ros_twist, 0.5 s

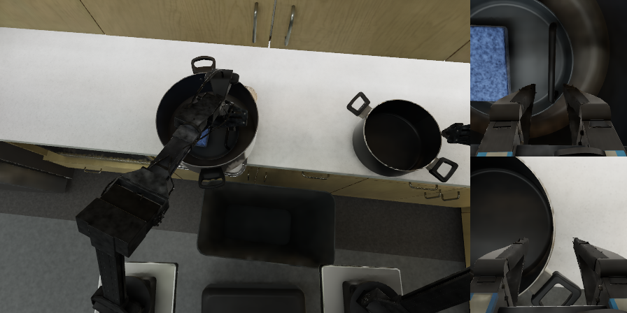R 461 -616 167, 41 0 -91, 0 -100 0, 49. L 481 75 170, 14 -7 -99, -10 -99 6, 31. Camera 181 12 970, 25 3 -97, 1 -100 -3

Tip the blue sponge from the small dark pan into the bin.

right_twist: {linear: {x: -0.033, y: 0.173, z: 0.125}, angular: {x: 0.00, y: 0.00, z: -0.01}}
right_gripper: {position: 0.045}
left_twist: {linear: {x: 0.014, y: -0.005, z: -0.094}, angular: {x: 0.00, y: -0.01, z: -0.01}}
left_gripper: {position: 0.028}
